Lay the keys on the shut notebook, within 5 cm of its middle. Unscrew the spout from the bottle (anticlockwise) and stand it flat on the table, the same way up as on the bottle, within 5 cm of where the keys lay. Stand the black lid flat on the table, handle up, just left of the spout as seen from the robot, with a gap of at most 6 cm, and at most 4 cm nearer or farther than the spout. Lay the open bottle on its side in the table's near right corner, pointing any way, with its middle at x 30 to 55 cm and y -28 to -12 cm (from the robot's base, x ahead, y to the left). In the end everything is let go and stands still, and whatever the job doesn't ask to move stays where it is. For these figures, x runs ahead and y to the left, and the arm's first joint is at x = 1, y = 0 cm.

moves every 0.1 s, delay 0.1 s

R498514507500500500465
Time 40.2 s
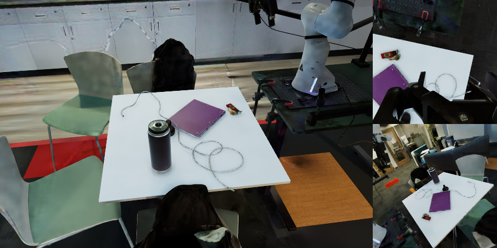C538 R575594513529595488532479407088e668520563

R495528514500500500465
R491549525500504501467
R488565535501507502476
R486576543503518505486
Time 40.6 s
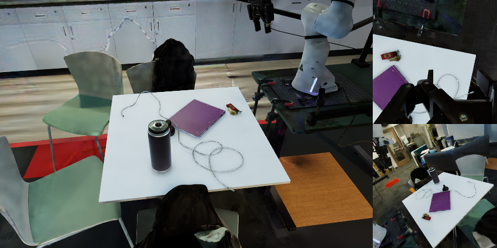C538 R574602516528595487529479407062e668520563

R486581546504528507495
R487582547506536508500
R489581547507541508500
R491579546508543508500
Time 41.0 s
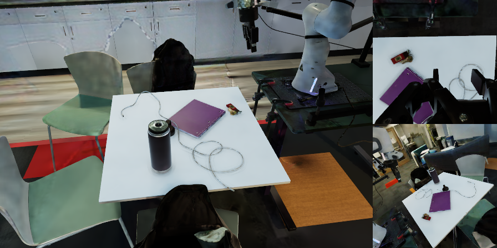C538 R569626528519597484504483402053e667520562

R490579545509543507500
R490579544510543505500
R489580543511544504500
R487581543511544502500
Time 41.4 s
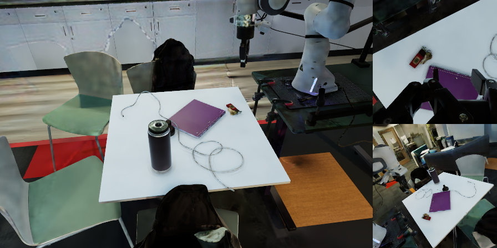C538 R566649541505599486463489408053e661520559

R487582543511543501500
R486585542510539500500
R485587540509535499500
R486587534505524498500
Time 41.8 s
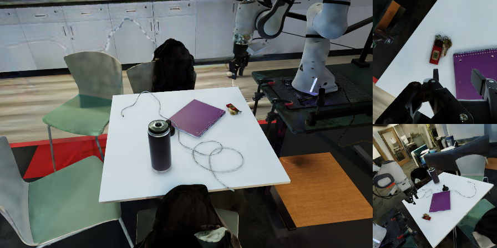C538 R563672554499600497428497430053e640521558

R485586530502515498500
R486574522500507498500
R488562515500504499500
R490541507
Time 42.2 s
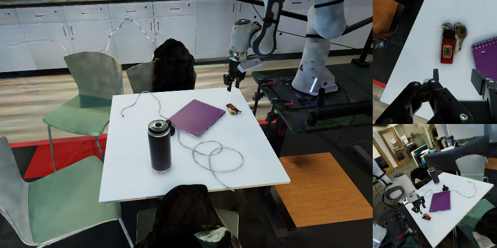C538 R561694562500600500418500442053e614529561

R492522503
R493509502
R494501502
R495498502
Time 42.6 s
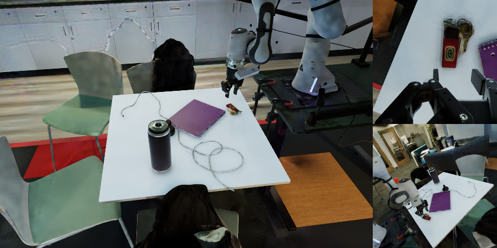C538 R560702563501600499418500443053e603536562

R497498502
R498498502
R499499501
hold
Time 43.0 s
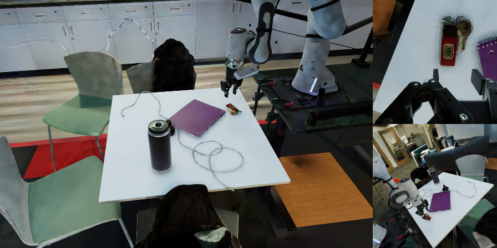C538 R559702563500600500417500443053e603536562

hold
hold
R501514500
R501529501500501500500
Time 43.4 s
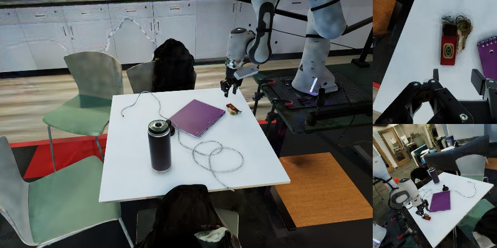C538 R559702563500600500417500444053e602537562

R502540501
R502548501500502499500
R501545501
R499538500
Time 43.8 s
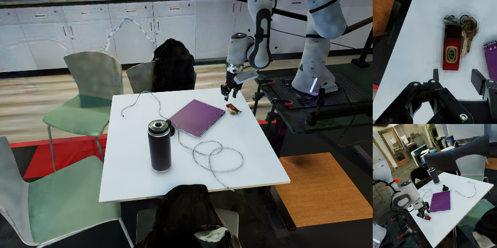C538 R560709563500600500417500444053e596542562

R498528500
R498520500
R498514501
R499511501
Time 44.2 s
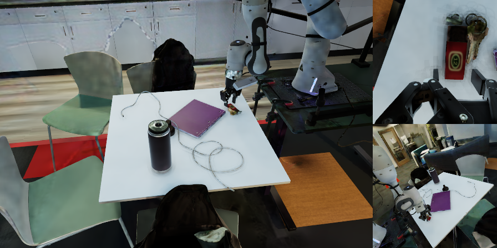C538 R560717563500600500417500444053e590549562

R499508501
R500506500
R500505500
R501505500
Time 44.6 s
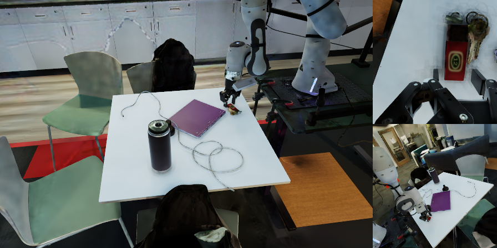C538 R559718563500600500417500445053e589550562

R501505500500501500460
R501504500500501500460
R500503500500501500460
R500502500500500500460
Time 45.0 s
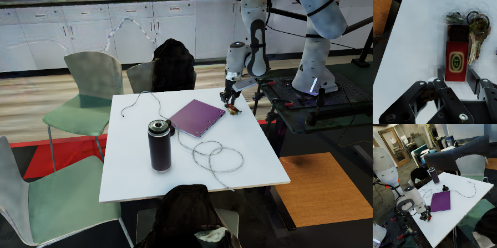C538 R559719564500600500416500445036e588551562

R499501500500500500469
R500500499500499500472
R500500499500499500472
R500500500500499500472
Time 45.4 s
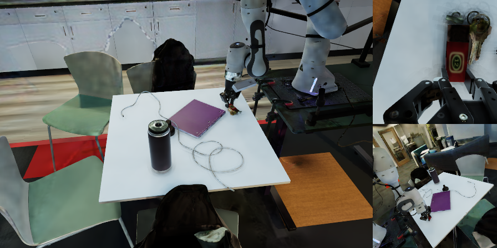C538 R559719564500600500416500446029e588551562

hold
hold
hold
hold
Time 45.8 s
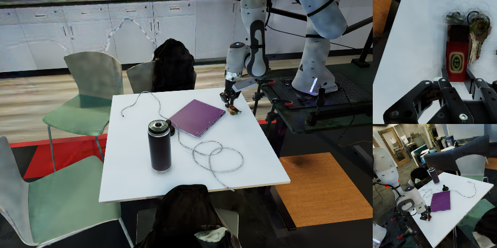C538 R559719564500600500416500445029e589551562

R501492500
R501483500
R501469500
R501456500
R504459499
R506466499
R509476499
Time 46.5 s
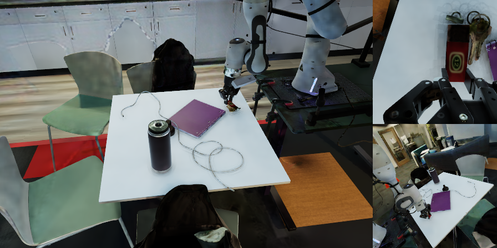C538 R557713564498600500416499445029e592546561

R510485500
R509489500
R508491500
R506491500
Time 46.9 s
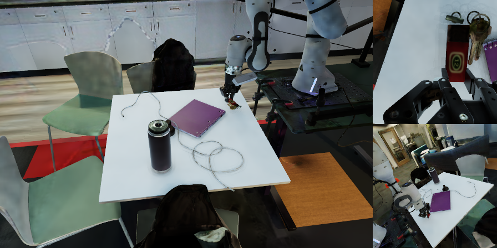C538 R558710563499600500416499445029e595543561

R503492500
R502494501
R500497501
hold
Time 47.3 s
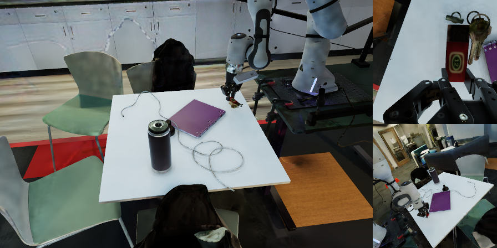C538 R559708563500600500416500445029e597541561

R499502501
R499503500
R499503500
R499503499
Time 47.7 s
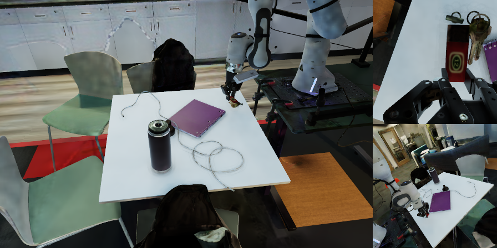C538 R559707564500600500416500445029e598541562

R499503500
R499503500
R499503500
R499503500
R499503500
R498502500
R497501500
R497501500
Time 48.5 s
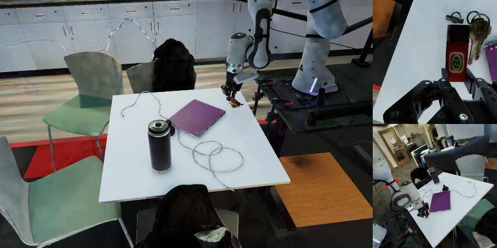C538 R560708563500600500416500445029e597541562

hold
hold
hold
hold
